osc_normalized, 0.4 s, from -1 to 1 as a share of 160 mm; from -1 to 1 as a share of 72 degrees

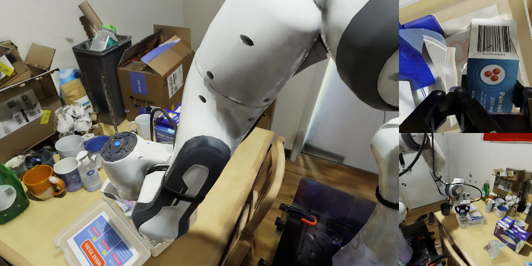R 518 123 51, 3 -19 -98, -83 55 -14, 52. Camera 214 420 673, 39 -70 -60, -88 -48 0

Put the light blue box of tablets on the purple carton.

[0.001, -0.045, 0.427, 0.000, 0.002, 0.000, 0.39]
